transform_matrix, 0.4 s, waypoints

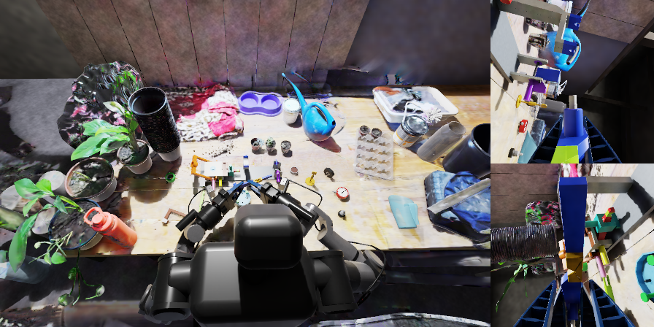R 392 -16 155, 67 70 -26, -18 -19 -97, 35. L 392 22 148, 73 -69 0, 17 19 97, 20. Camera -89 27 1154, 51 -2 -86, -3 -100 1
right matrix: 0.724 -0.178 0.666 0.392 -0.690 -0.186 0.700 -0.016 -0.001 -0.966 -0.257 0.155; gripper: 0.035
left matrix: 0.663 0.175 0.728 0.392 0.703 0.190 -0.685 0.022 -0.258 0.966 0.003 0.148; gripper: 0.020

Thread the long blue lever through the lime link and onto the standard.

right matrix: 0.726 -0.176 0.665 0.400 -0.688 -0.187 0.701 -0.008 0.001 -0.967 -0.256 0.153; gripper: 0.036
left matrix: 0.662 0.175 0.729 0.392 0.704 0.190 -0.685 0.022 -0.259 0.966 0.003 0.148; gripper: 0.000
